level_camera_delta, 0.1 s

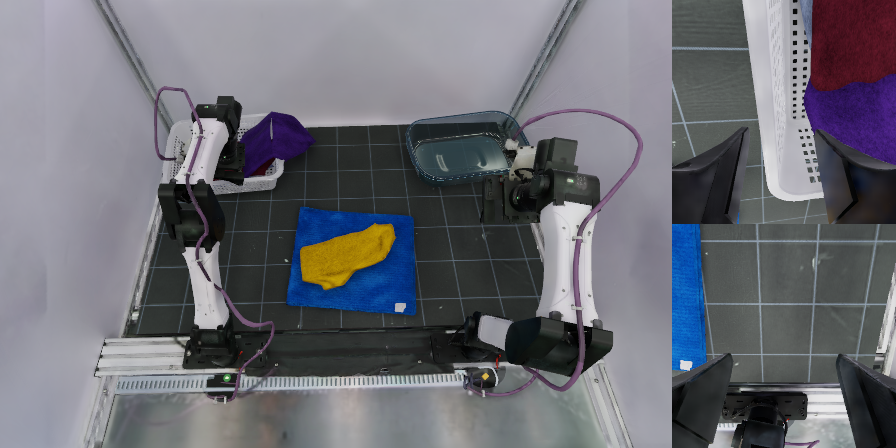R 368 714 424, -1 87 49, 100 0 2, 86. L -288 826 641, -29 95 13, -7 -16 98, 55. Camera 954, -1 87 50, 100 1 0

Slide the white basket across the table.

R500500500500500500500 L495495497499498503500
